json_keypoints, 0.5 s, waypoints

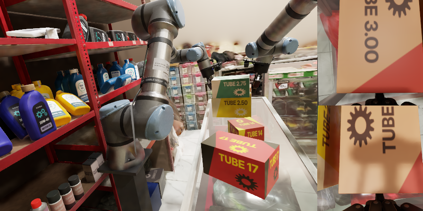R 627 -137 94, 3 27 -96, 99 -13 0, 0. L 655 80 92, -3 -27 -96, -99 11 0, 0. Camera -561 1 405, 89 35 -28, 32 -94 -15
{"right": {"points": [623.6, -169.2, 209.6, 617.3, -135.4, 94.2, 637.2, -137.9, 94.1]}, "left": {"points": [658.9, 112.7, 207.6, 644.9, 81.2, 92.3, 664.8, 78.9, 92.2]}}

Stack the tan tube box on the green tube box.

{"right": {"points": [623.6, -167.5, 228.1, 617.5, -133.1, 112.8, 637.4, -135.3, 112.9]}, "left": {"points": [657.2, 109.4, 226.0, 643.7, 77.6, 110.6, 663.8, 75.6, 110.6]}}
